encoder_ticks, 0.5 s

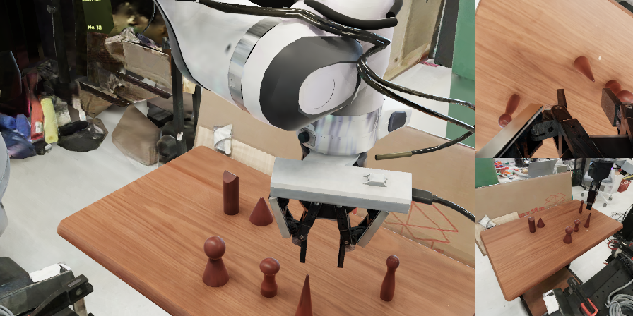R joints -18 22 6 -126 -4 147 -42, 546 -107 104, 0 1 -100, -56 83 1, 42. Camera 74 -412 580, 62 59 -52, 69 -72 0
1843,2293,2121,617,2002,3726,1568,42

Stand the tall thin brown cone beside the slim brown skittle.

1835,2270,2132,569,1988,3754,1507,42
